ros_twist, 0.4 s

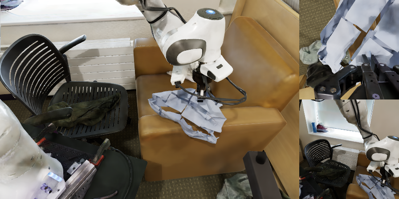R 442 -421 64, 6 -10 -99, 99 14 5, 9. Camera -106 -394 642, 63 21 -75, 31 -95 -1

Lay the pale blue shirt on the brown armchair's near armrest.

twist: {linear: {x: 0.043, y: -0.072, z: -0.055}, angular: {x: 0.01, y: 0.01, z: 0.00}}
gripper: {position: 0.000}
